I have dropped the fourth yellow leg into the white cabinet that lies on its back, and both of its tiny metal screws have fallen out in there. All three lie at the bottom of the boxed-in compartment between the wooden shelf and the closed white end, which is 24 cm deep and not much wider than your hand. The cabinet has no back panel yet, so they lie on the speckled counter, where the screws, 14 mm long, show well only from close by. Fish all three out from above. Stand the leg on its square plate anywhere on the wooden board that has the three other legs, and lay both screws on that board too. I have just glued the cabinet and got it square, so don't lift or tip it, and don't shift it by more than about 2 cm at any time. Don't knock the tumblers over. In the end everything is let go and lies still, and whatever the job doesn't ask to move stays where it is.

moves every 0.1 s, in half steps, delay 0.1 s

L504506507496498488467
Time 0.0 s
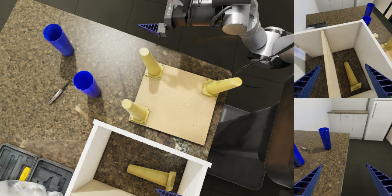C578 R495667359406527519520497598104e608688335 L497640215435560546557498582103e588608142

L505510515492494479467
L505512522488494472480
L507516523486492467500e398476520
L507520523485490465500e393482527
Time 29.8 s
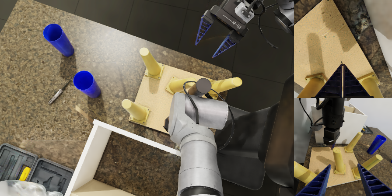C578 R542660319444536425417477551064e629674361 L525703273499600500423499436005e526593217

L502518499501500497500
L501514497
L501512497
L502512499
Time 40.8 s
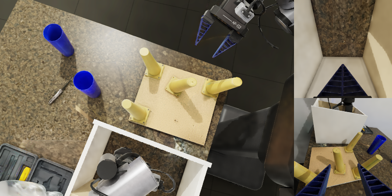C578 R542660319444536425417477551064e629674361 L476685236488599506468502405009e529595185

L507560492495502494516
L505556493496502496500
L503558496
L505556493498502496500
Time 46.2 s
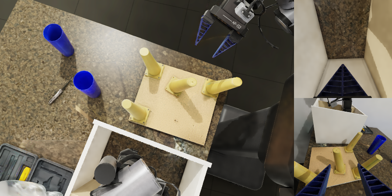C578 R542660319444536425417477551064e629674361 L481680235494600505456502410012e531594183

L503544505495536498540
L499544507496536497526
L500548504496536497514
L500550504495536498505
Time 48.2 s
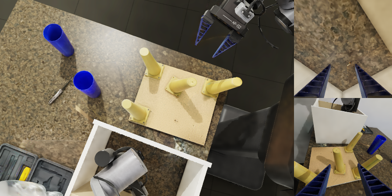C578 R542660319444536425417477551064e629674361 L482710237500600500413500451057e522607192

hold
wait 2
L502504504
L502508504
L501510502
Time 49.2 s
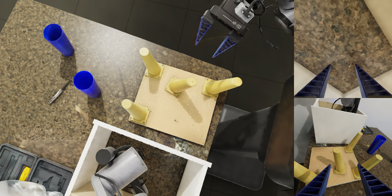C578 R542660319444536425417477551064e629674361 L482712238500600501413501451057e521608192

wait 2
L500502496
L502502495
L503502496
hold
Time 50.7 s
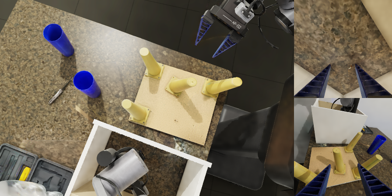C578 R542660319444536425417477551064e629674361 L482712236500600500413500451057e522608192

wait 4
L497498504
L496496506
L498498505
L501500506
L500500504
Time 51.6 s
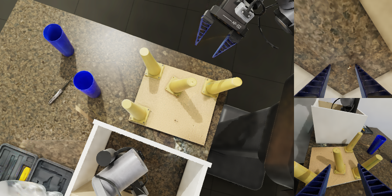C578 R542660319444536425417477551064e629674361 L482712236500600500413500451057e521608192

L500500504
L500498504
L500498504
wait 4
L499500503500500500460
L499500503500500500460
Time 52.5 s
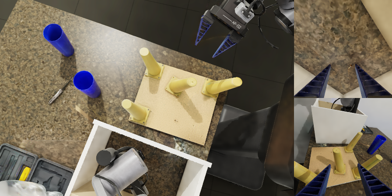C578 R542660319444536425417477551064e629674361 L482712237500600500413500451044e521608192

L498500501500500500460
L500500500500500500474
L500500500500500500490
hold
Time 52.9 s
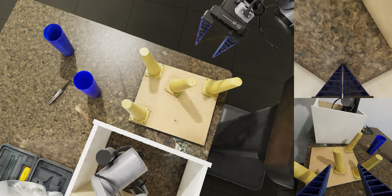C578 R542660319444536425417477551064e629674361 L482712237500600500413500451004e521608192

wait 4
L500490500500500500506
L500482500
L498486501
L500494500
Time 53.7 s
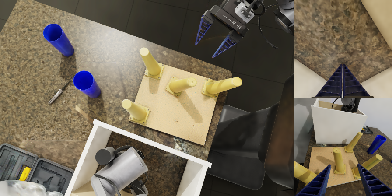C578 R542660319444536425417477551064e629674361 L482710237500600500413500451004e522608192

hold
hold
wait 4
L499498498500488500500
L499496498500476500500
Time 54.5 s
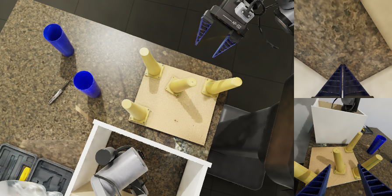C578 R542660319444536425417477551064e629674361 L482709237500600500415500448004e522607192

L500496500500474500500
L500496500500474500500
L500498500500486500500
hold
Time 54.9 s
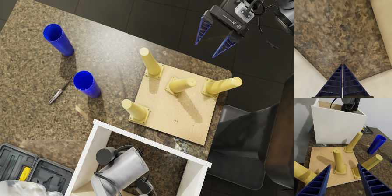C578 R542660319444536425417477551064e629674361 L482708237500600500425500434004e522606192

hold
hold
L500486500
L500470500
L499448498
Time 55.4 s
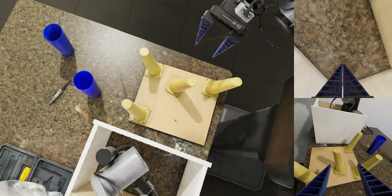C578 R542660319444536425417477551064e629674361 L482706237500600500425500434004e523604191

L501434497504500503500
L501416497506498504500
L504406496
L503402501504500504500
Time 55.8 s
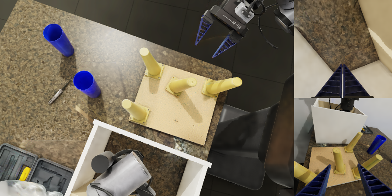C578 R542660319444536425417477551064e629674361 L483690236500600502426501433004e527598186

L504402503506500504500
L510404506506500504500
L510404511504500504500
L516404519503500505500
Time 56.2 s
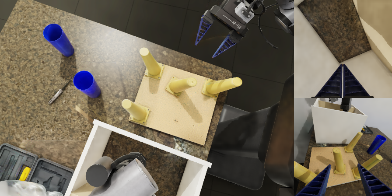C578 R542660319444536425417477551064e629674361 L485670236498600505426502433004e532592183

L517406525504498507500
L524412535504498507500
L528416542501500506500
L537430555498502505500
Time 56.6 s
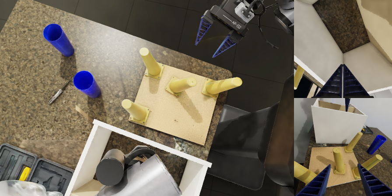C578 R542660319444536425417477551064e629674361 L490652243494600506427500432004e535586184

L542442566498500505500
L543472563
L540496561497500504500
L534506550
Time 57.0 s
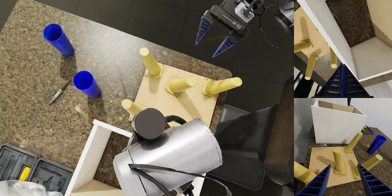C578 R542660319444536425417477551064e629674361 L498645255491599505428497431004e536581192

L533520548
L532536546498500501500
L529538539496500500500
L525544532495500498500
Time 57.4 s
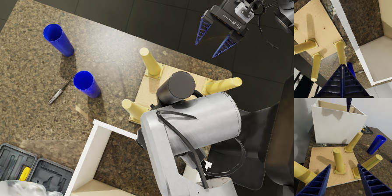C578 R542660319444536425417477551064e629674361 L505650265490599504428496431004e536580199

L522556531
L522554527495500498500
L520556521
L518564522497500499500
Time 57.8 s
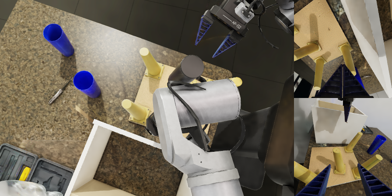C578 R542660319444536425417477551064e629674361 L510661272491600502429495430002e534581205

L516560514496500497506
L515562512497500495500
L513568512
L513564507496498497500
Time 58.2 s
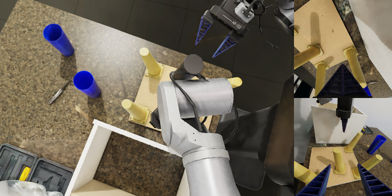C578 R542660319444536425417477551064e629674361 L513674275493600501429496430001e531584211

L513562503497500495500
L510568502
L508566498498498496500
L510566497498500496500
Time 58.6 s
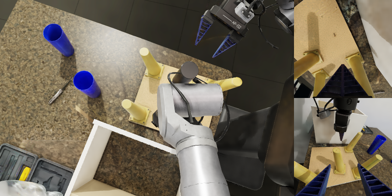C578 R542660319444536425417477551064e629674361 L515687276496600500429497429001e528589214

L506566495500500496500e478538509
L507562492e478540505
L506538499
L505530502501500497500
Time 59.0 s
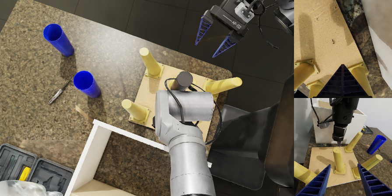C578 R542660319444536425417477551064e629674361 L516698275498600500430499429001e525594216

L501530502
L501532497
L501526497
L501522497
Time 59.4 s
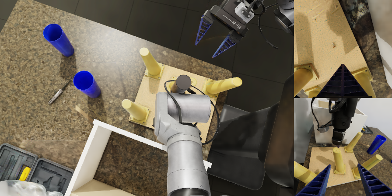C578 R542660319444536425417477551064e629674361 L516703275499600501430500429001e524597217

L502518499499500498500
L502514499
L499512498
L500514500
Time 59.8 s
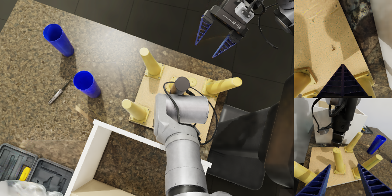C578 R542660319444536425417477551064e629674361 L516706275500600501430500429001e523599218

L500514500e492520497
L500512500e491520496
L501506502
hold
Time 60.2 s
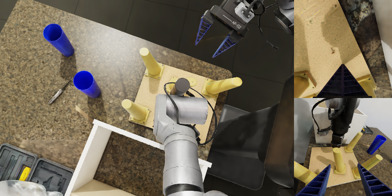C578 R542660319444536425417477551064e629674361 L517708275500600500430500429001e522601217

hold
hold
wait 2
L499500498500500500524
L499500498500500500524
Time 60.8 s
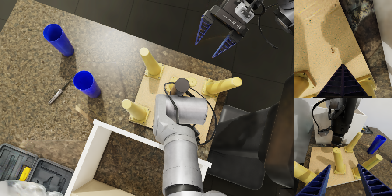C578 R542660319444536425417477551064e629674361 L516708275500600500430500429010e522601217

L500500500500500500515
hold
hold
hold
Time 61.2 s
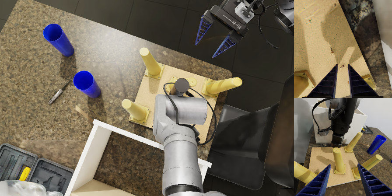C578 R542660319444536425417477551064e629674361 L516707274500600500430500429025e523599216

hold
L500466500
L500434500
L498402505
L499390503
L498384505
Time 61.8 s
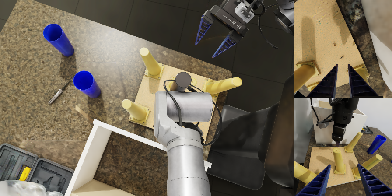C578 R542660319444536425417477551064e629674361 L517691274500600499430500429025e525594213

L498384505
L498432505
L496478504
hold
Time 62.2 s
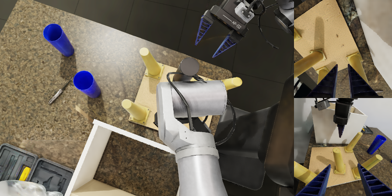C578 R542660319444536425417477551064e629674361 L516676275499600500430500429025e528588210

hold
hold
hold
hold
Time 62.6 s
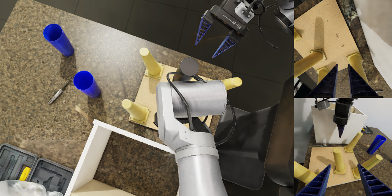C578 R542660319444536425417477551064e629674361 L516676275499600500430500429025e528588210

hold
hold
hold
hold
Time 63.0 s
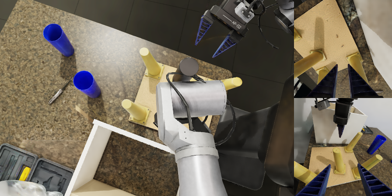C578 R542660319444536425417477551064e629674361 L516676275499600500430500429025e528588210

hold
hold
hold
hold
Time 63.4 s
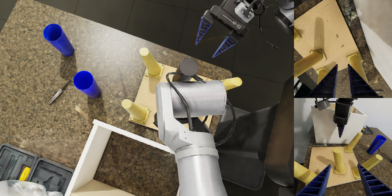C578 R542660319444536425417477551064e629674361 L516676275499600500430500429025e528588210

done
